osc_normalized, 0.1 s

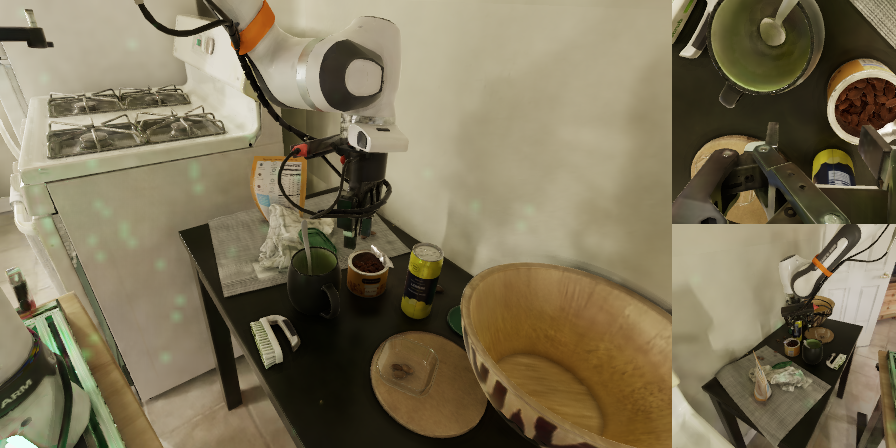R 516 -86 147, -14 -11 -98, 94 30 -17, 64. Camera 106 -430 512, 61 59 -53, 72 -70 4

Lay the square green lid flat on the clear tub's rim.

[0.040, 0.077, -0.012, 0.007, 0.035, -0.008, -0.43]
